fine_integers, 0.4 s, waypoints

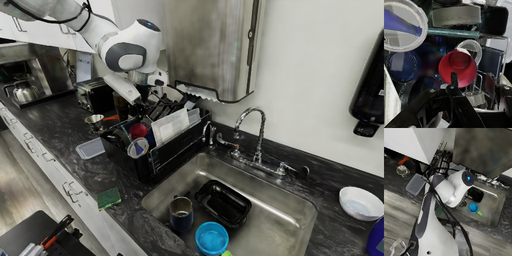R 546 90 404, 2 40 -92, 9 91 40, 41. Camera 75 -471 742, 73 46 -51, 52 -85 -4
54639,8995,40447,-1506,-30708,-6414,4060

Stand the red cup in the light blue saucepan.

56704,11138,40526,-2164,-30710,-6841,4109
